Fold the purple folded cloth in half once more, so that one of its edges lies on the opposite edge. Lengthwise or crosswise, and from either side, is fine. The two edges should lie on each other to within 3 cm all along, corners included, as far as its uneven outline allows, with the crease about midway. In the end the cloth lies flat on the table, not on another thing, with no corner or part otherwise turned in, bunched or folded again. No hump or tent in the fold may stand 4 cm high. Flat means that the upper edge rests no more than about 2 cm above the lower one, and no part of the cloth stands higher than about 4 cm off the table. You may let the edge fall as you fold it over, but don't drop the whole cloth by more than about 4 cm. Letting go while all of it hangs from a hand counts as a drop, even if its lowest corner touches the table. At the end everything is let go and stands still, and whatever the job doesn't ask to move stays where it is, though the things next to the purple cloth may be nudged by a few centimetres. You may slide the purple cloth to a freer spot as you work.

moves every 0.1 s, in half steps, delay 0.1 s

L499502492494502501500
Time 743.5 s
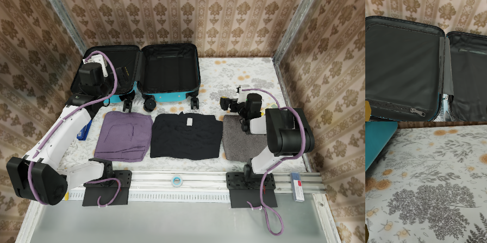C561 R558695395478540589597513518093 L425648394494540592598484513093

L496504482488504503500
L494506458471510506500
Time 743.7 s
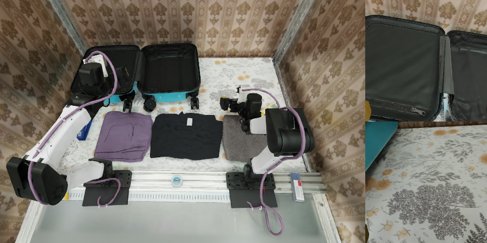C561 R558695395478540589597513518093 L425650394494542590598485513093

L488500439460516508500
L485490422453522510500
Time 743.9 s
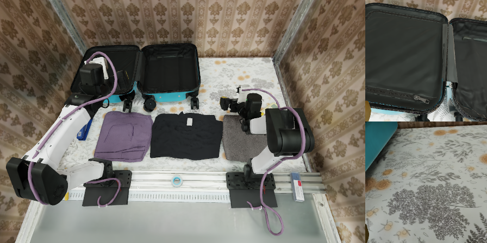C561 R558695395478540589597513518093 L424652390495551586598488513093

L488496409444526511500
L492508397438528514500
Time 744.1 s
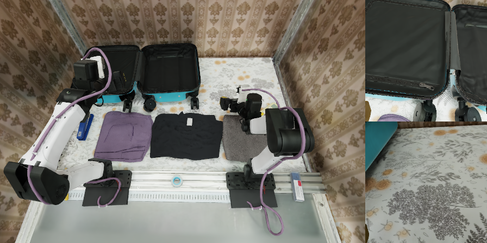C561 R558695395478540589597513518093 L422650386498560580599491510093

L492518392433530513500
L491528394431530513500
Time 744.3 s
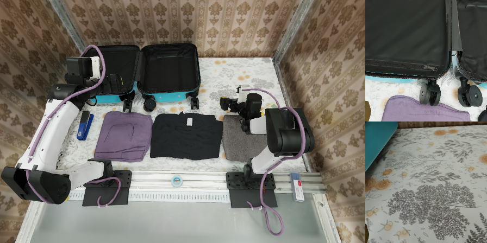C561 R558695395478540589597513518093 L421649379500570571600495505093

L489534393429528512500
L494528406440524511500
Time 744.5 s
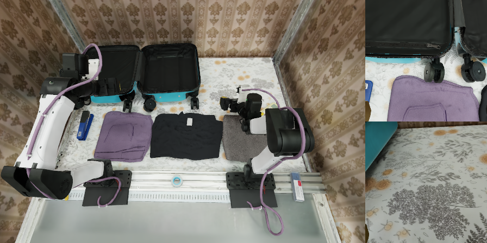C561 R558695395478540589597513518093 L420651373501581559600498500093

L497518423454520506500
L499510444470516503500
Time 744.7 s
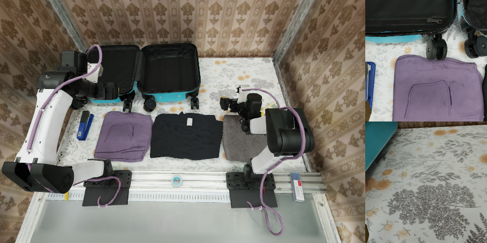C561 R558695395478540589597513518093 L419653368502588548600500496093

L499502464482510501500
L501496478490508500500
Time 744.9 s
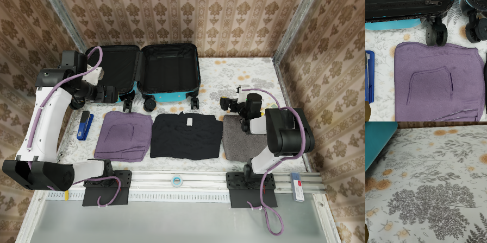C561 R558695395478540589597513518093 L419655365502590543600501494093

L502492487496506499500
L503490490
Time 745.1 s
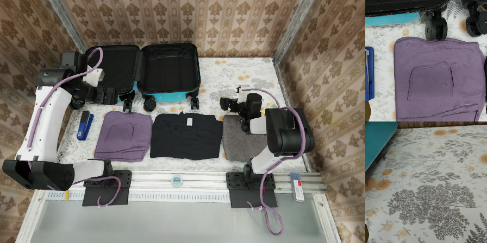C561 R558695395478540589597513518093 L419655364502591542600501493093

L502490491
L502492494
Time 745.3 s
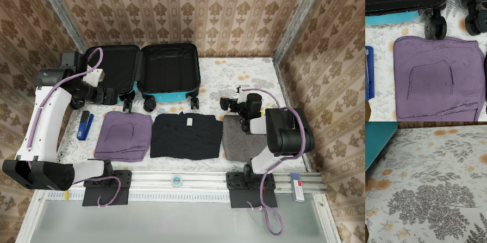C561 R558695395478540589597513518093 L419654364503591541600501492093

L501496496
hold
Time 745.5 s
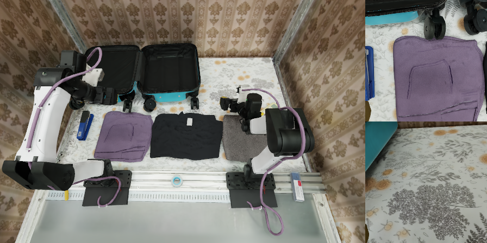C561 R558695395478540589597513518093 L419654363503591541600501491093

hold
hold
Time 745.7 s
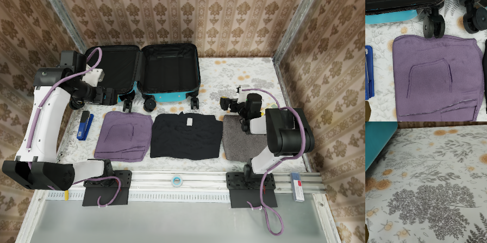C561 R558695395478540589597513518093 L419654363503591541600500491093

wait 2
L490512500497498500500
L481526499
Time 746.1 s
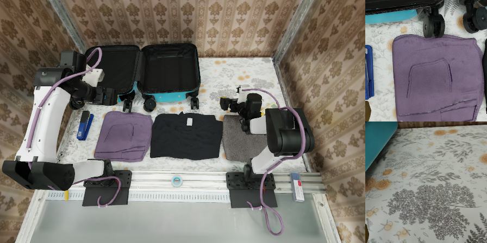C561 R558695395478540589597513518093 L419654363503591541600500491093

L458564494488500499483
L444600488481502499483
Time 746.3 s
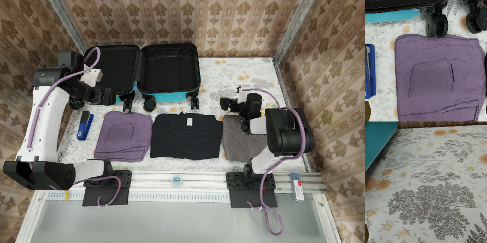C561 R558695395478540589597513518093 L416656363503592539600500493086

L435626487478506499476
L438632494478510499485
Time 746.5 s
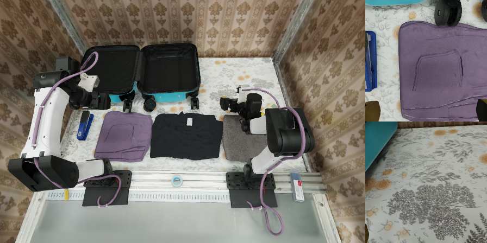C561 R558695395478540589597513518093 L409666360502595531600499497070

L443638500478512499475
L445644504477512498482
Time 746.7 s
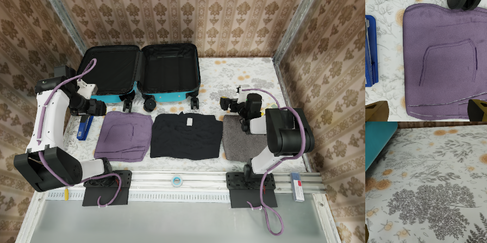C561 R558695395478540589597513518093 L404676358503597523600498497055

L452646504476512499478
L458646504476510499487
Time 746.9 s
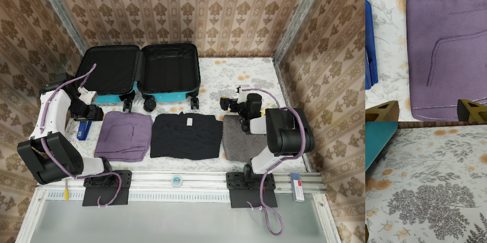C561 R558695395478540589597513518093 L400688358505599514600496496040

L469632505477510501493
L476618502479508502500
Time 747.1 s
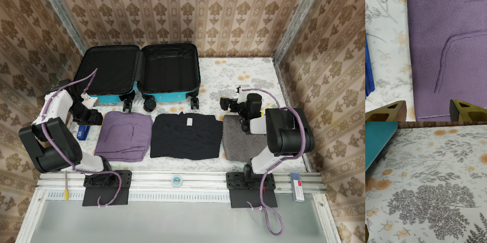C561 R558695395478540589597513518093 L398698358507600507600493494034

L483586500485506504500
L489564494488504506500
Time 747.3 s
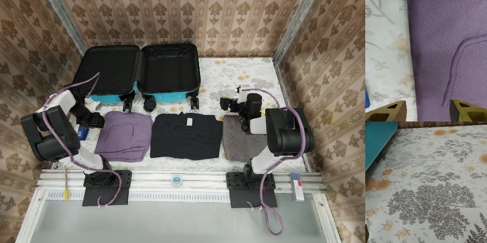C561 R558695395478540589597513518093 L396705359508600503599492493034

L493540490491502506500
L496528485492500504500
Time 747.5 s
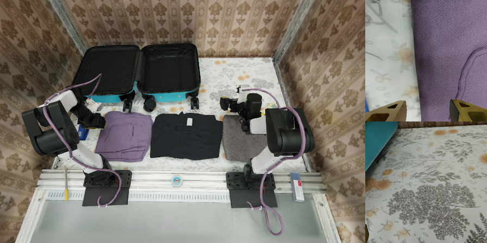C561 R558695395478540589597513518093 L395707360507600503600494492034

L500522480492500504500
L501522478490500503500
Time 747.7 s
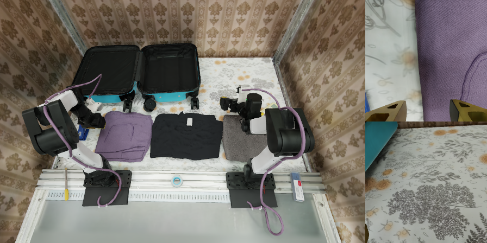C561 R558695395478540589597513518093 L395708361506600503600494492034

L502522477490500503500
L503522475490500503500
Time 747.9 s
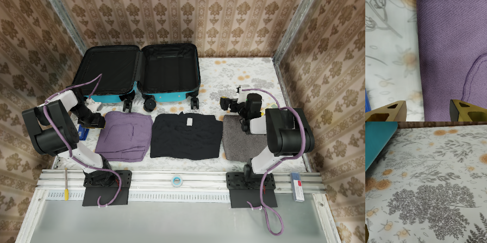C561 R558695395478540589597513518093 L395708361506600503600495492034

L504518478492500501500
L502510487
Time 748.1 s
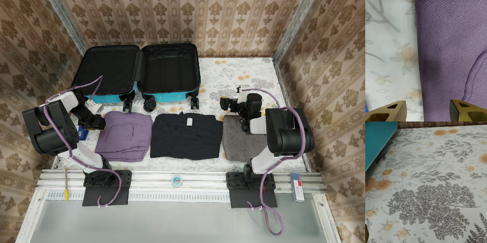C561 R558695395478540589597513518093 L395710358505600500600495493034

L501504496
hold
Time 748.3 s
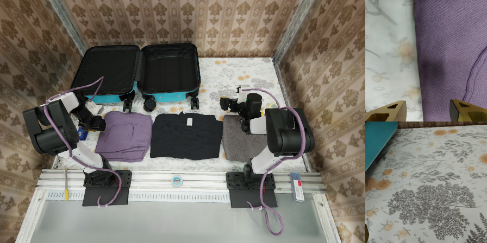C561 R558695395478540589597513518093 L395710358505600500600495493034

hold
hold
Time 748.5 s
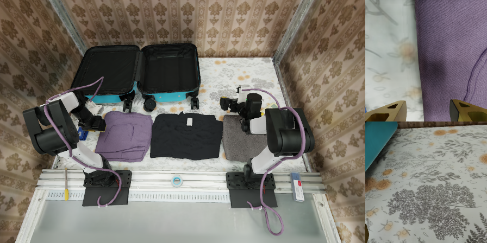C561 R558695395478540589597513518093 L395710358505600500600495493034

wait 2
L501506498
L500512500
L500514500
L500516503
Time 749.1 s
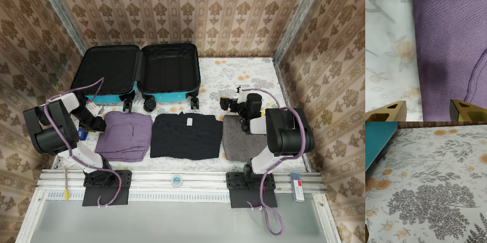C561 R558695395478540589597513518093 L395712357505600499600495493034

L499516504
L499514504
